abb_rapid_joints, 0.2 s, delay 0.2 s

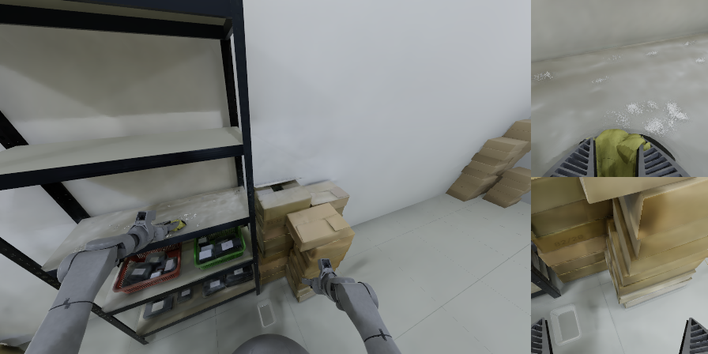R joints -68 0 0 -101 1 -54 -1, 435 -225 -219, 48 0 -88, -1 -100 0, 119. L joints 61 22 -27 -103 -9 44 -27, 592 495 28, 82 0 -57, 0 -100 0, 36. Base. Camera 58 25 636, 85 0 -53, 0 -100 0
T_ROB_R: MoveAbsJ [-68.0,0.5,-0.2,-101.3,0.5,-54.4,-0.9], vmax, fine, tool0;
T_ROB_R: g_MoveTo 119.0;
T_ROB_L: MoveAbsJ [60.6,21.7,-27.2,-103.0,-9.4,43.8,-27.0], vmax, fine, tool0;
T_ROB_L: g_MoveTo 35.6;
Set_base [0.0,0.0,0.0];

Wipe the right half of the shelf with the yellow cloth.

T_ROB_R: g_MoveTo 118.9;
T_ROB_L: MoveAbsJ [57.8,22.8,-26.3,-99.6,-9.1,43.5,-27.0], vmax, fine, tool0;
T_ROB_L: g_MoveTo 35.5;
Set_base [0.0,0.0,0.1];
